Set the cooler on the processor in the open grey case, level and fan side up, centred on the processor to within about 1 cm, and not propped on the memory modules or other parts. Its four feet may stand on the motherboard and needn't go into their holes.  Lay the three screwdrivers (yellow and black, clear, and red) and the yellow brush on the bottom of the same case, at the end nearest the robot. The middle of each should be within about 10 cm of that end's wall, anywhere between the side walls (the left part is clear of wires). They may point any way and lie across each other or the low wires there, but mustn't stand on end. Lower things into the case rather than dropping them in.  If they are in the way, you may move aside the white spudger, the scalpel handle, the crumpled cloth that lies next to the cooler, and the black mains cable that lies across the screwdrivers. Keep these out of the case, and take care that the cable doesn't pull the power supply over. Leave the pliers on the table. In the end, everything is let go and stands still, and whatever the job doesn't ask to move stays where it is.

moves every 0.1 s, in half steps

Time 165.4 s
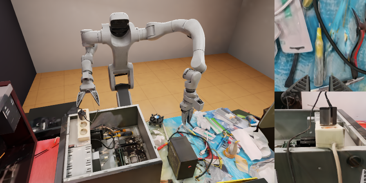C534 R422677469519535408402500479119e408636633 L579711469504600494418500443029e579570536 E500533

L500534498e510532494
L501532494e513534497
L505544505
L503542503
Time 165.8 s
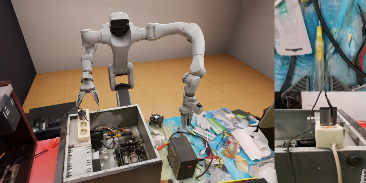C534 R422677469519535408402500479119e408636633 L579718469504600495418500443029e580575534 E500533

L500524498
L500508498
L499500496500500500471
L499498496500500500471
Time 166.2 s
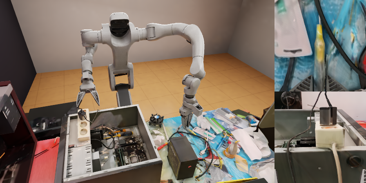C534 R422677469519535408402500479119e408636633 L580720468504600495418500443016e579577533 E500533

L498500498500500500484e505506503
L498498502500500502485e505508503
L497500503500500502485
L497500503500500500485
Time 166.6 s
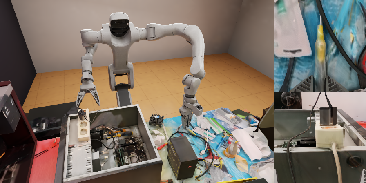C534 R422677469519535408402500479119e408636633 L579720468504600494418500443015e580577534 E500533

L492488510509502506490
L488478520518500512490
L474476535516500512490
L466482546511502506490
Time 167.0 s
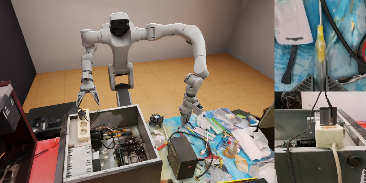C534 R422677469519535408402500479119e408636633 L576717474498600504418501443015e578577532 E500533

L472488533505502505490
L476486524503500505490e516494522
L478486528e517494524
L474484527503498505490
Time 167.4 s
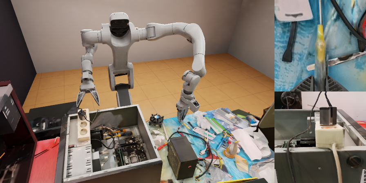C534 R422677469519535408402500479119e408636633 L572714481496600507418500443015e581575537 E500533

L482488519
L484472515491500494490
L484456519479500485490
L485460503481500492490
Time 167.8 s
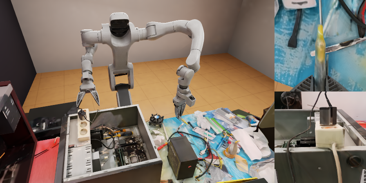C534 R422677469519535408402500479119e408636633 L570711485501600502417502444015e585572545 E500533

L488476489492498500490e505484524
L502494492e494490499
L499498496
L498498498
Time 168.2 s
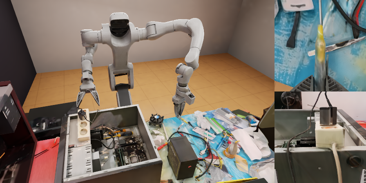C534 R422677469519535408402500479119e408636633 L569708485502600499418501443015e586570548 E500533

hold
hold
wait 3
L487472493498516500490
L474444488498532502490
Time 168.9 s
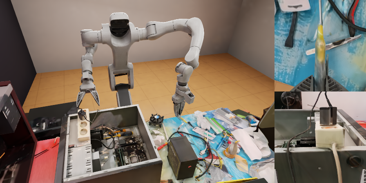C534 R422677469519535408402500479119e408636633 L568707484501600499416500445015e586569548 E500533

L469428483498542502490
L473428482498542500490e466446486
L473428482498542498490e461442483
L476424480499542496490
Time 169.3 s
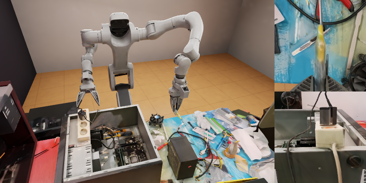C534 R422677469519535408402500479119e408636633 L560693482499600497404498471015e581560547 E500533

L473428482498542498490
L474432486498542500490
L470438485498540500490e468464489
L468442485500540498490e463466484
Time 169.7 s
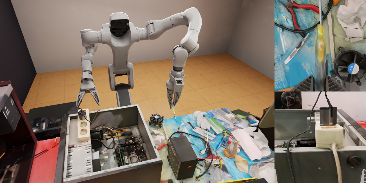C534 R422677469519535408402500479119e408636633 L553678477497600496400497502015e575553545 E500533

L467446483500540498490
L463454484500540498490
L458466487500540498490
L452470485500540498490
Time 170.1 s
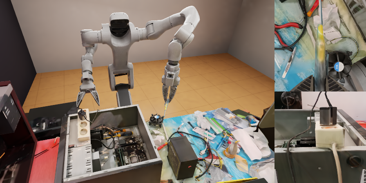C534 R422677469519535408402500479119e408636633 L543668472497600495405498530015e570550541 E500533

L446480484502540498490e468496467
L443488481502540498490e454486466
L437490478502538498490
L435494478500538498490
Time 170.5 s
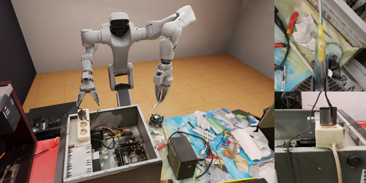C534 R422677469519535408402500479119e408636633 L531664467495600496416498555015e562548535 E500533

L459502489502524498490
L457506489502524498490e464494478
L447504478500530498490e456494474
L451502479498524500490
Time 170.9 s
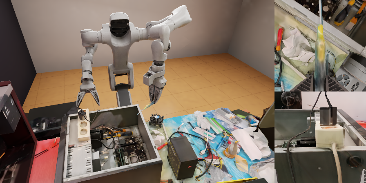C534 R422677469519535408402500479119e408636633 L522664465495600497427498568015e556547531 E500533

L449502481500526500490
L442502473500532500490
L447504480500524500490e444484486
L449504481498524500490e437480490
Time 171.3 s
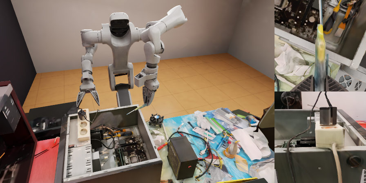C534 R422677469519535408402500479119e408636633 L511665461494600499441497581015e547547527 E500533

L437494468496532499490
L451496473496526499490
L452502477498524500490
L442502473498530500490e445506482
